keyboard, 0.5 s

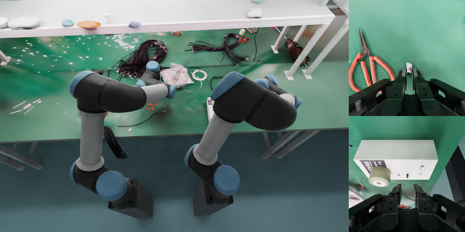R 295 920 662, -71 70 0, 0 0 -100, 22. L -133 1029 807, 0 100 0, 68 0 74, 9. Camera 1049, -1 85 53, 100 1 0

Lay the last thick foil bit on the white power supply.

L> r12 s1 x9
